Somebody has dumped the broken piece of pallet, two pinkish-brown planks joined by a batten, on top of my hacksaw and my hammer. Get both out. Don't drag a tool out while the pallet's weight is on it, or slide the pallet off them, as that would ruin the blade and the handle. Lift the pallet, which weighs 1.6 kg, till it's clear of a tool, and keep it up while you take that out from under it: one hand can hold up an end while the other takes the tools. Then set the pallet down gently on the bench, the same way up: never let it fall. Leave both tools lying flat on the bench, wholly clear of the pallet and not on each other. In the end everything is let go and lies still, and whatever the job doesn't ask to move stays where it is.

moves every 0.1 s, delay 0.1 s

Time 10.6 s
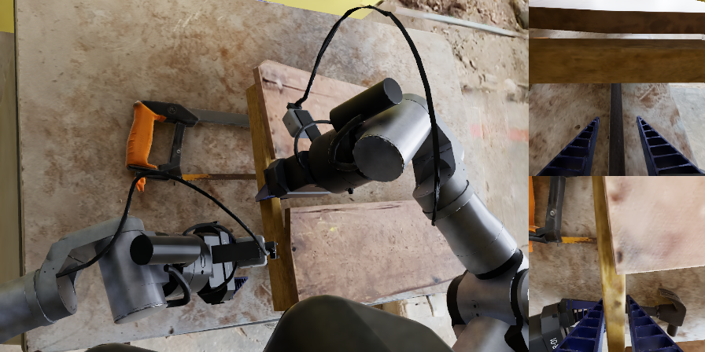C557 R607693309486599499598514517027e656620264 L608709284586550513516499401050e492692250

L511507502
L510507502
L506504501
L505503501e500497510
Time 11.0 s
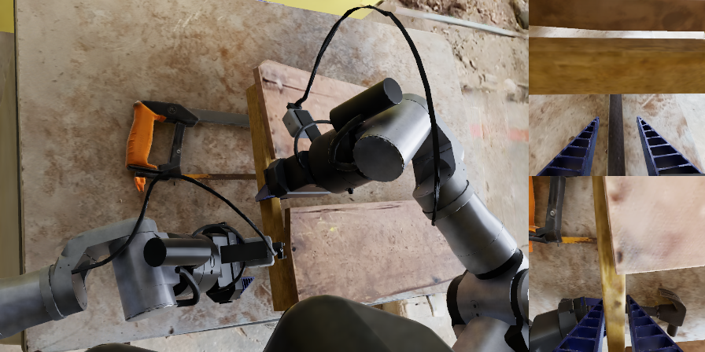C557 R607693309486599499598514517027e656620264 L612711285586550513516499401050e494691254

L506503501e500496513
L506504502
L506504502
L506503502
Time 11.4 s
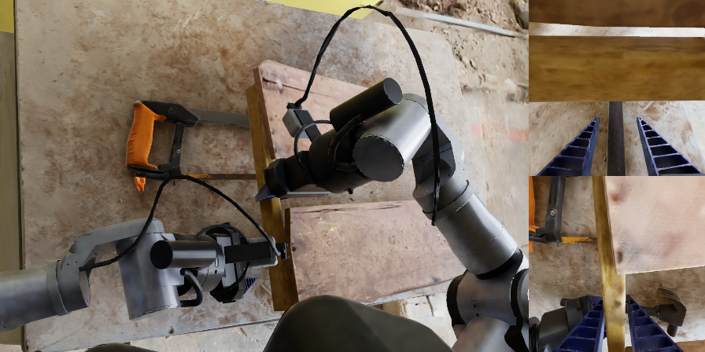C557 R607693309486599499598514517027e656620264 L614713285586550513516499401050e495690256

L505502501
L503501501501500500460e500497509
L501500500501500500460e498497508
L499501501501501501464
